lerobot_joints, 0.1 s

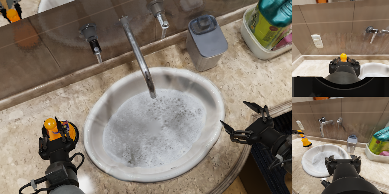R joints 45 -61 -106 137 41 -19 -18, 305 -334 180, 79 23 -57, 28 -96 1, 89. L joints 14 -33 55 -130 -78 3 -74, 472 154 196, 88 0 -47, 0 -100 -1, 31. Camera 167 -7 1178, 26 -11 -96, -38 -92 0
{"right_j1.pos": 44.6, "right_j2.pos": -60.6, "right_j3.pos": -105.8, "right_j4.pos": 137.2, "right_j5.pos": 41.2, "right_j6.pos": -19.3, "right_j7.pos": -17.9, "right_grip.pos": 100, "left_j1.pos": 13.9, "left_j2.pos": -32.9, "left_j3.pos": 54.8, "left_j4.pos": -130.4, "left_j5.pos": -78.3, "left_j6.pos": 2.6, "left_j7.pos": -74.5, "left_grip.pos": 34}

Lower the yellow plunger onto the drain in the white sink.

{"right_j1.pos": 44.6, "right_j2.pos": -60.6, "right_j3.pos": -105.8, "right_j4.pos": 137.2, "right_j5.pos": 41.2, "right_j6.pos": -19.3, "right_j7.pos": -17.9, "right_grip.pos": 100, "left_j1.pos": 14.0, "left_j2.pos": -34.7, "left_j3.pos": 55.5, "left_j4.pos": -130.9, "left_j5.pos": -77.2, "left_j6.pos": 3.8, "left_j7.pos": -74.6, "left_grip.pos": 0}
